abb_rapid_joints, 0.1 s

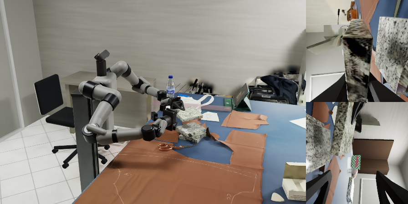R joints 13 64 27 -118 -13 -53 -18, 492 -221 174, 55 83 -8, 5 6 100, 64. L joints -31 46 -47 -122 -42 -3 -11, 528 -59 141, 56 -82 -16, -10 13 -99, 21. Torso joints 704. Base. Camera 481 -1690 793, -8 94 -34, 100 8 0
T_ROB_R: MoveAbsJ [13.0,64.5,26.5,-118.1,-13.1,-53.0,-17.5], vmax, fine, tool0;
T_ROB_R: g_MoveTo 63.8;
T_ROB_L: MoveAbsJ [-30.7,45.9,-46.9,-122.4,-42.5,-2.6,-10.8], vmax, fine, tool0;
T_ROB_L: g_MoveTo 21.0;
Set_torso [704.0];
Set_base [0.0,0.0,0.0];

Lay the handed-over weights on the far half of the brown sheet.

T_ROB_R: g_MoveTo 63.7;
T_ROB_L: MoveAbsJ [-30.8,45.9,-46.7,-122.8,-42.5,-2.9,-10.7], vmax, fine, tool0;
T_ROB_L: g_MoveTo 0.0;
